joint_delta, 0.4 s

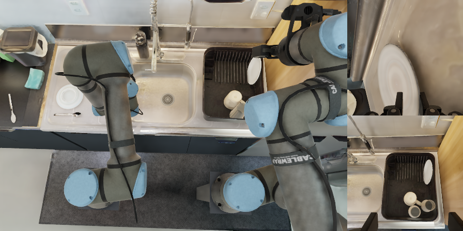R joints -73 -55 -112 -77 84 16, 380 -315 598, 46 1 -89, 0 -100 -1, 88. L joints -80 -162 -110 53 122 67, 617 368 26, 57 60 -56, -38 -41 -83, 23. Camera -13 -42 1204, 31 2 -95, 3 -100 -1

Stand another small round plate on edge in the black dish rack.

L502500502498499501498
